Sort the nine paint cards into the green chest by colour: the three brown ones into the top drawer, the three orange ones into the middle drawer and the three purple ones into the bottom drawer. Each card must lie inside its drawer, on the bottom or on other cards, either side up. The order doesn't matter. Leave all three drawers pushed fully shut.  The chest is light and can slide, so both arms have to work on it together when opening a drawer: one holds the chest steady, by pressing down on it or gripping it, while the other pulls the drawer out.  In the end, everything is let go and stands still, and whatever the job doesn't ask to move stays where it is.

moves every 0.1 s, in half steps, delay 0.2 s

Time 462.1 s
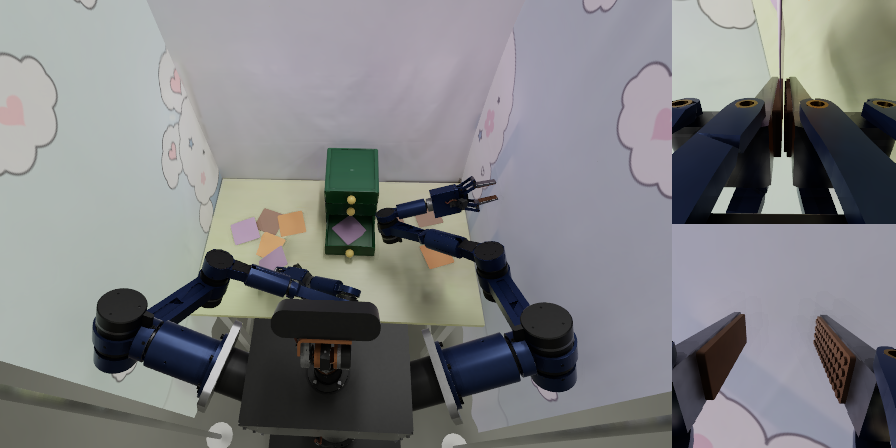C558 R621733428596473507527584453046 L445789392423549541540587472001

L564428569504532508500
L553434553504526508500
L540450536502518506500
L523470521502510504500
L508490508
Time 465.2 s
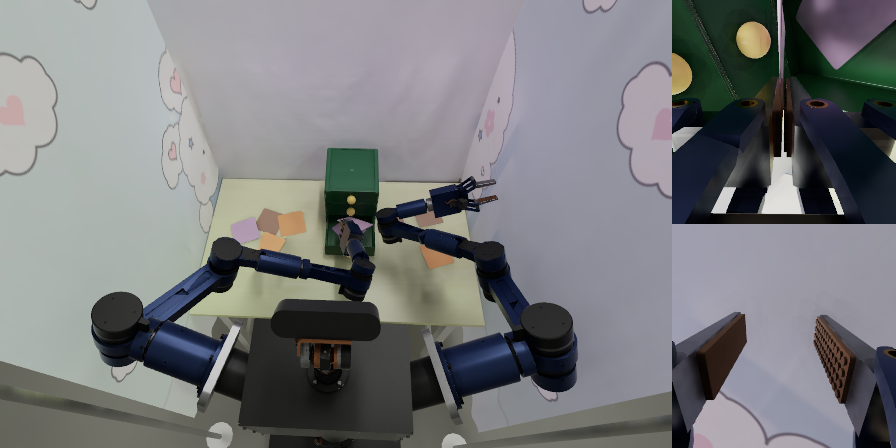C558 R621733428596473507527584453046 L506785434485560578473574438001

L497524516
L497522514
L496516508498500500500
L497514510
L497518516
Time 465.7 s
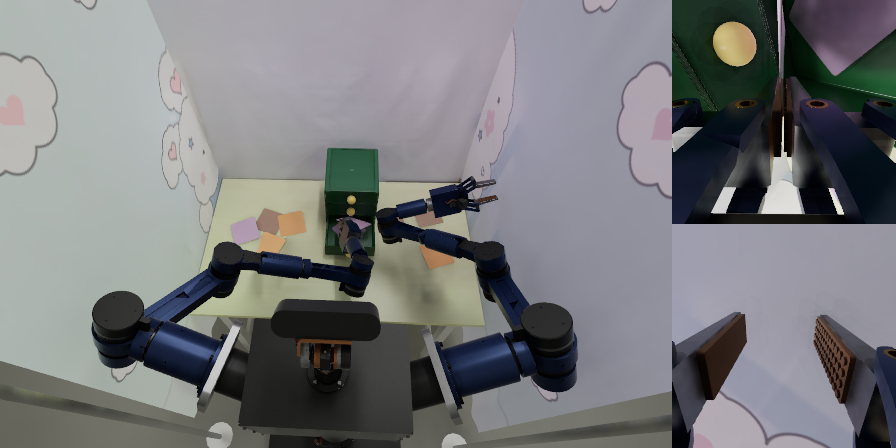C558 R621733428596473507527584453046 L505791438485562577474573437001

L495522516
L495522514
L497522514
L497522516
L497514510498500500500
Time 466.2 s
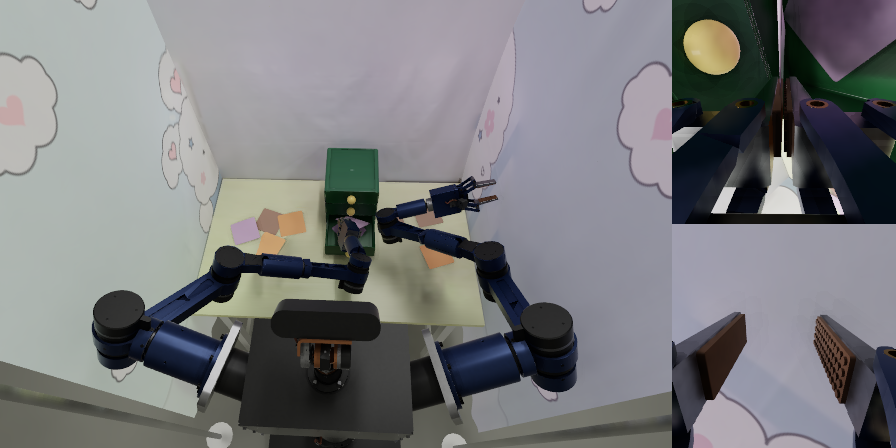C558 R621733428596473507527584453046 L504796442485562577474572436001

L496510506
L498510508
L498506504500500500540
L500502500500500500540
L500502500500500500533
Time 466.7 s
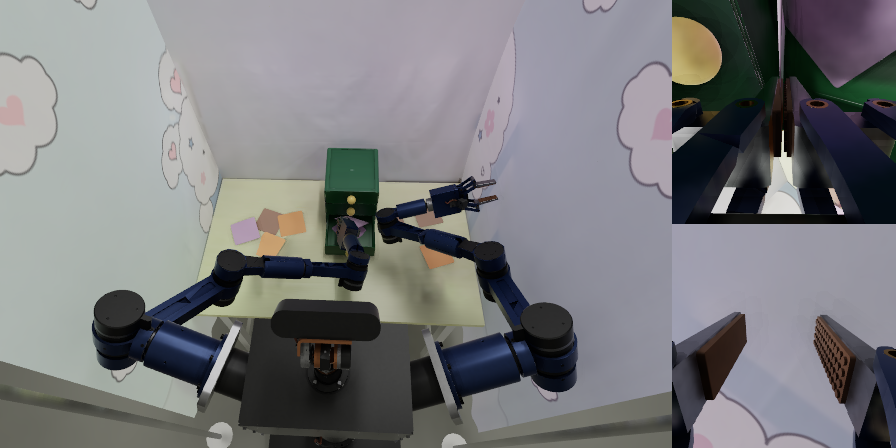C558 R621733428596473507527584453046 L504800445485563576474572436006

L502500498500500500514
L500500500
hold
hold
hold
